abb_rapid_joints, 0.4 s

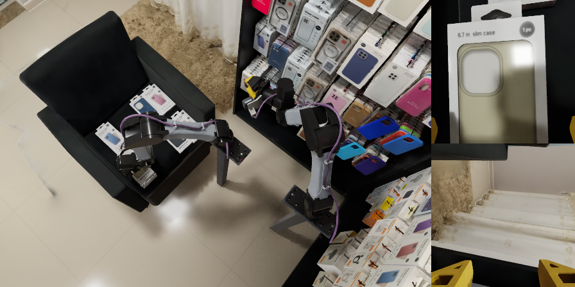R joints 55 125 60 45 -33 -102, 227 277 375, -1 96 -28, -1 28 96, 45. L joints 142 149 61 21 17 54, -285 497 104, -10 46 -88, 99 -6 -15, 92. Camera -346 -40 1473, 26 22 -94, 65 -76 0
T_ROB_R: MoveAbsJ [55.0,124.7,60.0,44.6,-33.5,-101.9], vmax, fine, tool0;
T_ROB_R: g_MoveTo 44.5;
T_ROB_L: MoveAbsJ [141.7,148.9,60.8,20.6,17.2,53.9], vmax, fine, tool0;
T_ROB_L: g_MoveTo 91.6;

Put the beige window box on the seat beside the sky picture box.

T_ROB_R: g_MoveTo 45.5;
T_ROB_L: MoveAbsJ [142.1,152.7,62.5,22.8,16.9,53.9], vmax, fine, tool0;
T_ROB_L: g_MoveTo 93.0;
